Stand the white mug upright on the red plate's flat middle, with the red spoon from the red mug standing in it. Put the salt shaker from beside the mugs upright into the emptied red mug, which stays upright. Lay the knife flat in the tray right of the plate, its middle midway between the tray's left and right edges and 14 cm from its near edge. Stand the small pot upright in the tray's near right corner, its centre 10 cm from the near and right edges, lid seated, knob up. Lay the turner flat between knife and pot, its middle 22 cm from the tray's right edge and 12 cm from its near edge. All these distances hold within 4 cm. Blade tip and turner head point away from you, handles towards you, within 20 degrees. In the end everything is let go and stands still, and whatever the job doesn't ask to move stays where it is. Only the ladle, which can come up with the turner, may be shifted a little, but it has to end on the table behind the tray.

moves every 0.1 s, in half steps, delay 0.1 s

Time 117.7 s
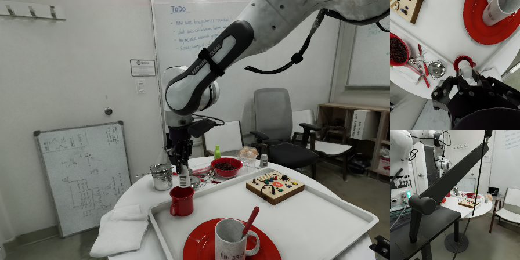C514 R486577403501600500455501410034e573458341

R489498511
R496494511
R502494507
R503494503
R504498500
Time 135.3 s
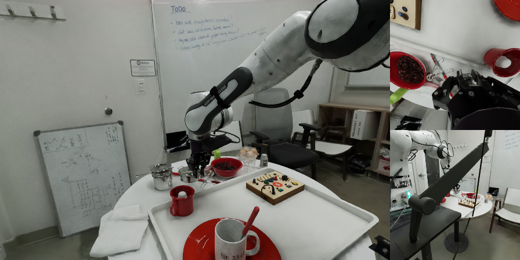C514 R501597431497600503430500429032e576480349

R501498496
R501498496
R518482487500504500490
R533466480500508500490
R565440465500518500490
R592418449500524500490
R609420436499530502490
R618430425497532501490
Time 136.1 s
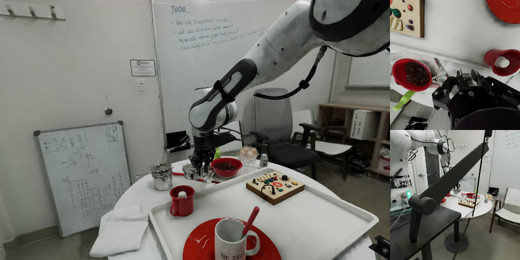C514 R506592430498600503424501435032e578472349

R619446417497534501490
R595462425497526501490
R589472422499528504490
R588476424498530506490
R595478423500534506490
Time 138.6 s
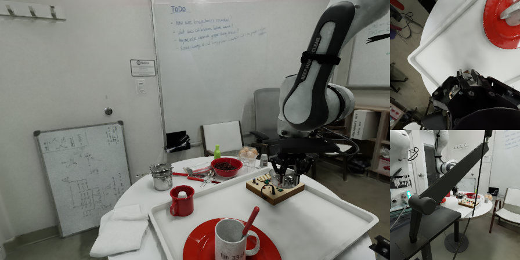C514 R577585391503600502402502517032e599426335

R572478444505528504490
R572492444505526504490
R570504445505524504490
R574518440505526504490
R561514450503520503490
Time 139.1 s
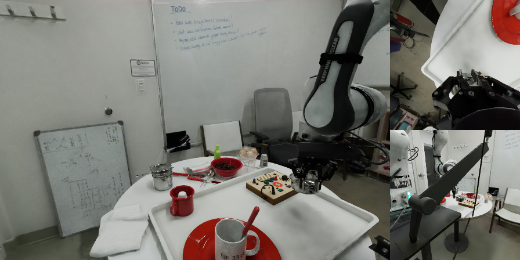C514 R589587384503600502406502533032e602424334

R554534458503514503490
R545552466505510504490
R540566468505508504490
R530560471503506503490
R523556474
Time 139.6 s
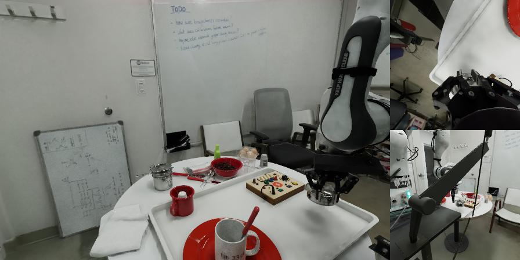C514 R599595378503600502409502540032e605429339

R515548482
R511540489504500506490
R510534491504500506490
R507526492504498506490
R505522493504498506490
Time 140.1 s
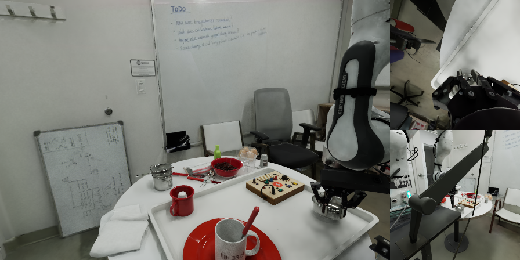C514 R603604375503600501409503542032e604437346

R500518496505498504490
R498516495505498504490
R498514495505496504490
R498514495504496506490
R498510495502498505490
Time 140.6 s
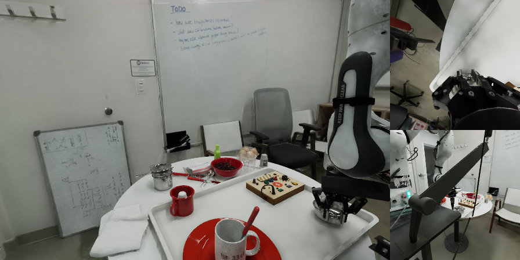C514 R604608375503600502409502542032e605441349

R498506495
R498502495
R498500495
R498500493
R498500493
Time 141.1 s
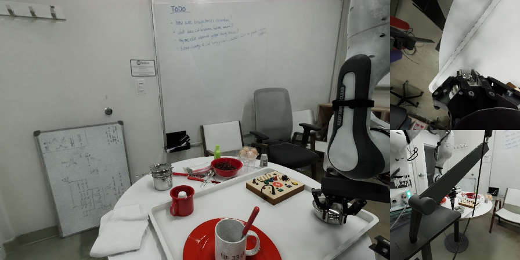C514 R604609375503600502409502542032e605442350

R498500493
R499498491
R499498491
R498498493
R498498493
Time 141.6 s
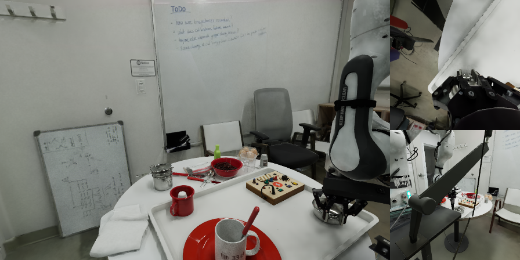C514 R604609375501600503409500541032e607443351

R500498496
hold
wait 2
R501498498501500498514
R501498498501500498514
R502498501501500498514
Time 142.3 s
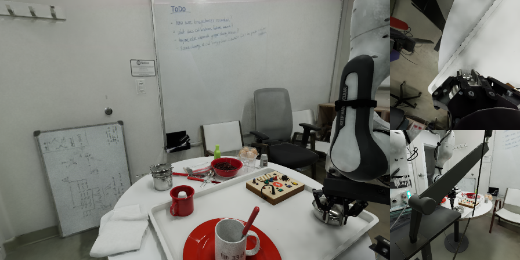C514 R603609374501600503409500541034e607443351

R501498503501500498509
R504496508
R504496508
R505496508
R504496508
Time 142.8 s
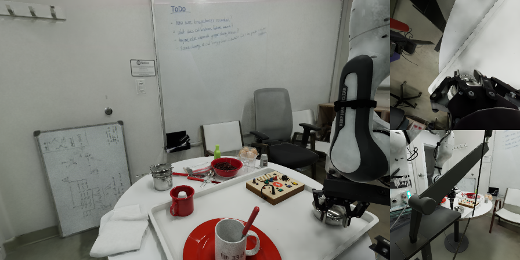C514 R603609373501600502409500541045e606443351

R502498507
R500498506
R499498504
R497480497
R495460492
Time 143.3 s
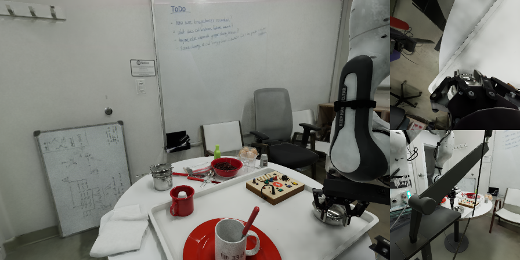C514 R604609374502600503409500541045e606442350

R492436488
R491416484
R482388491495504502481
R473368498492510504481
R453388517489520507484
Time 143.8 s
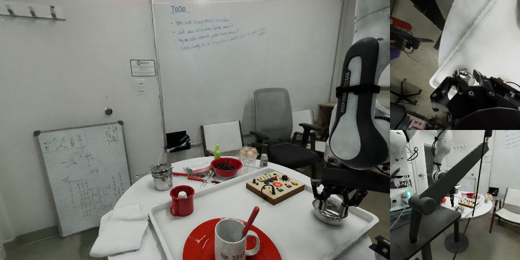C514 R601599376501600505409499541038e606434344

R436416527488528510493
R428448533486532514500
R425478540485536516500
R427498552485538516500
R433508554485536516500
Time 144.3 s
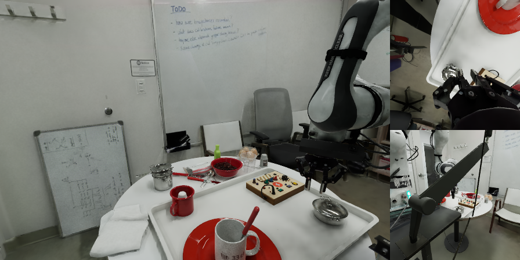C514 R590585383495600502417495555027e609423335

R429514559487538517500
R424520559487538518500
R425522557487536518500
R422522558486538520500
R421522562488538521500
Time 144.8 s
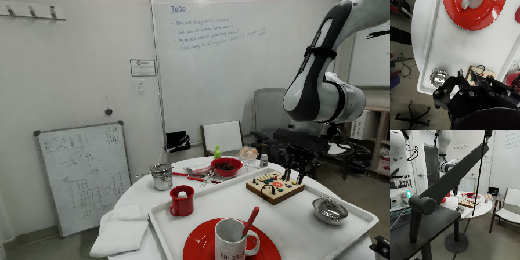C514 R577584394486599500431490572027e609426338

R424522559489538519500
R424522561489538519500
R421522562488538521500
R424520559490536522500
R421520562490538522500
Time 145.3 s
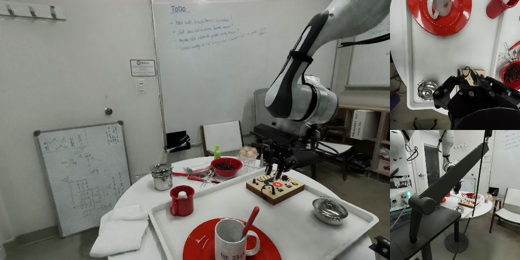C514 R564585405476597502450485585027e608432343

R422520565492540522500
R425520562492538521500
R424520565494538521500
R423520569497540520500
R428522567499540519500
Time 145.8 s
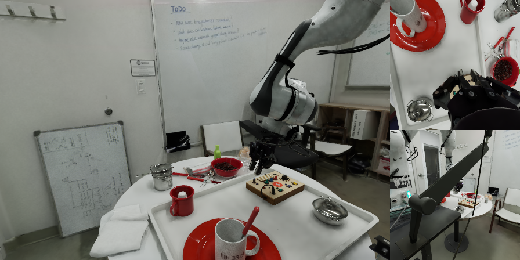C514 R551585416466594506470483594027e607439348

R425522570499540519500
R422524571501542520500
R425524568501540520500
R425526570502540518500
R424530572502540518500
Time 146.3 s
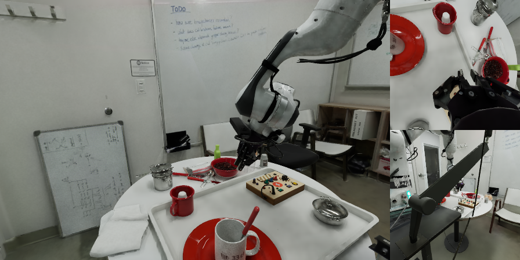C514 R538585426459590516493480598027e603446352

R422530576504540518500
R420536577504538517500
R422542577503536516500
R424548578503536514500
R442546568502530511500
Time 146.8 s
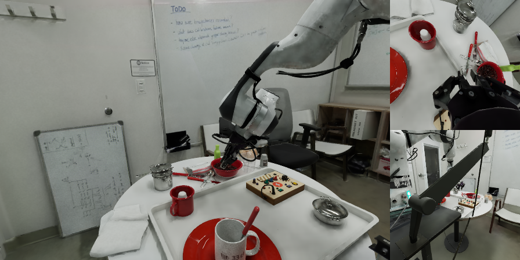C514 R524587437456586527514477596027e596457354

R446552569503526510500
R449554568504524508500
R451554569504524508500
R453554563504522508500
R465548547502516507500
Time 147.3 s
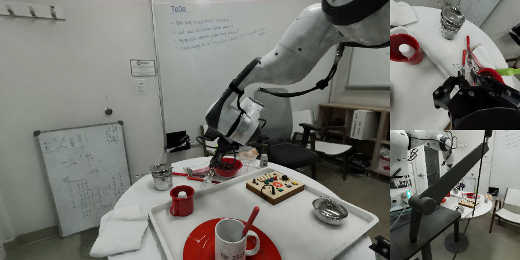C514 R513591447456583534527476593027e586469353

R472546541500514506500
R481542538498512506500
R485540535498510506500
R486538531498510506500
R488536526497508503500
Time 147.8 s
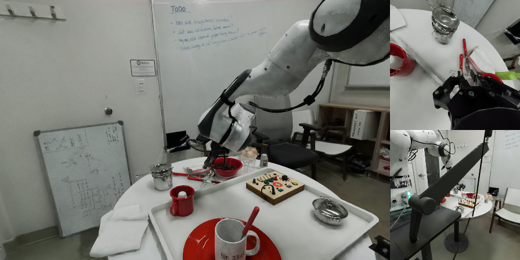C514 R507595452456581539533474591027e580479351

R490536522497508503500
R490536520497508503500
R491536518496508505500
R494536515494506504500
R500534513495506502500
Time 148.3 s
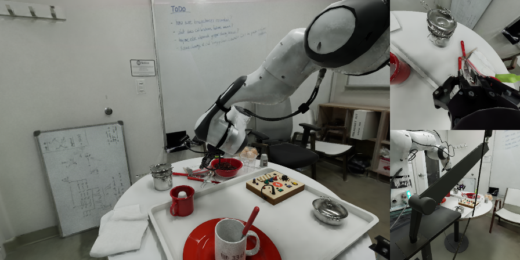C514 R504596455456580541536473590027e577484350

R505530510495504502500
R508528507495504502500
R509528504495504502500
R509528504495504502500
R512528502493504502500
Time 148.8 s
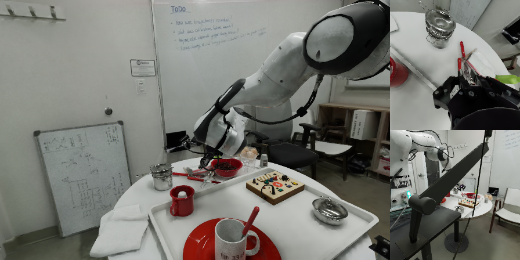C514 R503597456456580542536473589027e576487349

R510526502495502502500
R509518504
R505508504
hold
R497496501
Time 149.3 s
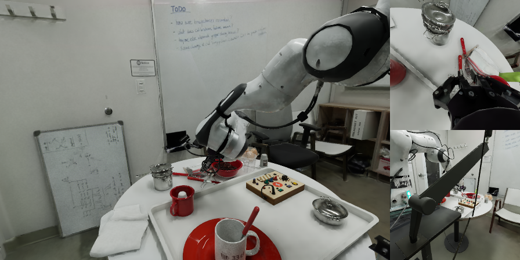C514 R505601456457581540538476589027e577490349

R496494499
R495496496
R498498495
hold
hold
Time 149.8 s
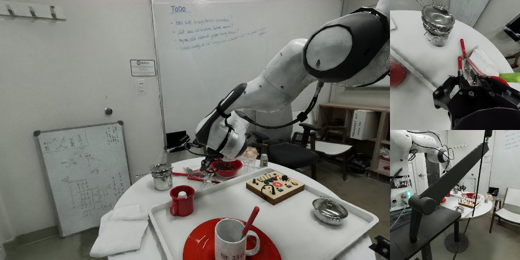C514 R504601457456580540538476589027e577490350

R503498499
R503500499
R503500497
hold
R498518499500498496500
R495536502498498493500
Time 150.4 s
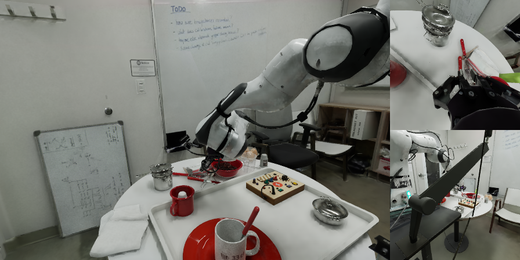C514 R504601457456580540538476589027e577491349

R492550505498498493500
R488556510498500493500
R485544511
R483536511
R483530511
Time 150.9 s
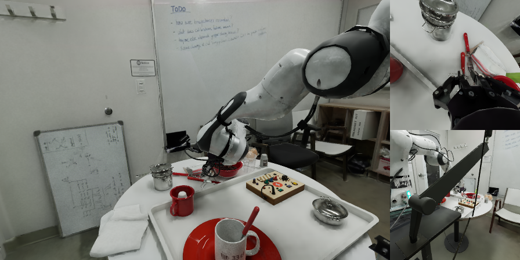C514 R505608456458583537535478591027e577497348

R484524509
R486522510
R486520508
R485516505
R486514503
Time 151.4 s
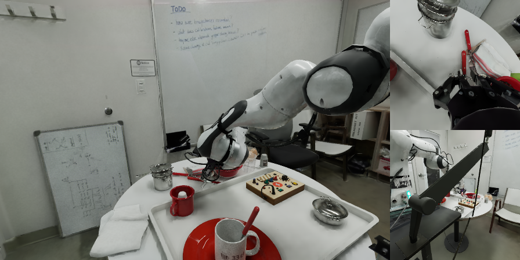C514 R505612457458583537536478591027e577504347

R484512503
R486512503
R486512503
R487514501
R487514501
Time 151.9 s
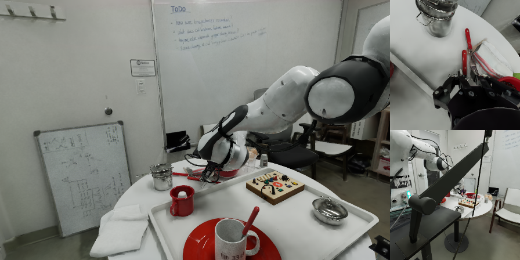C514 R504614457458583537536477591027e578508346

R485510499
R485506499
R485504499
R485502499
R485502499
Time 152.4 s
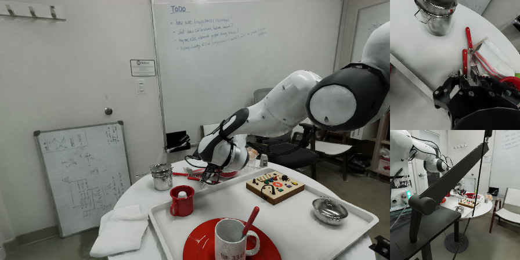C514 R504615458458582537536477591027e578511345

R487502500
R489500500
R496500500
hold
R505498504
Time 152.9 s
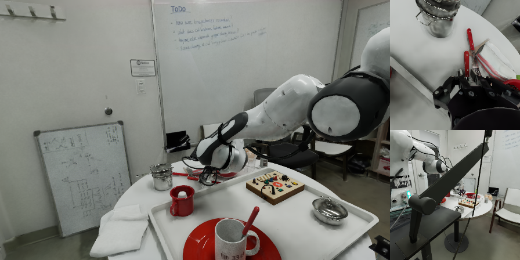C514 R502615457458582538536476590027e578513344

R505498504
R504498501
hold
hold
hold
hold
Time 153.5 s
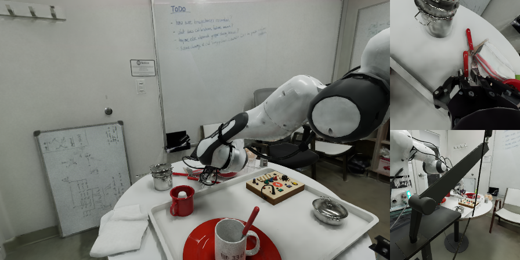C514 R503615458458582539536476590027e578514344

hold
hold
hold
R499500497500498500473
R499500497500498500473
R501500498500498500475
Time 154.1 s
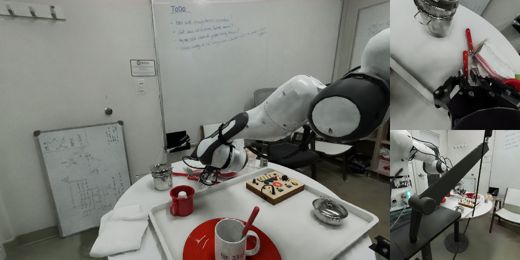C514 R503615458458582539536476590020e578514344

R501500498501498498485
R502500501501498498488
R503500499501498498488
R503500499501500498488
hold
